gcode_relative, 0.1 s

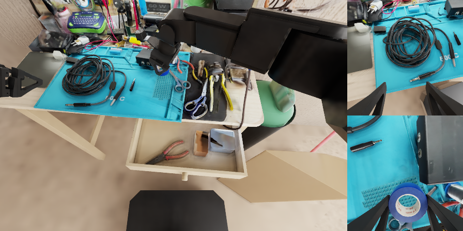R 655 67 64, 10 24 -97, 92 -39 0, 54. L 519 421 146, 64 -20 -74, -30 -95 -1, 59. Base. Camera 220 24 464, 50 0 -87, 0 -100 0

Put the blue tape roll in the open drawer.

T1 G91 G1 X-1.1 Y-0.5 Z3.0 A0.1 B-0.4 C-1.5 S13.5
T2 G91 G1 X0.0 Y0.0 Z0.0 A0.0 B0.0 C0.0 S59.7
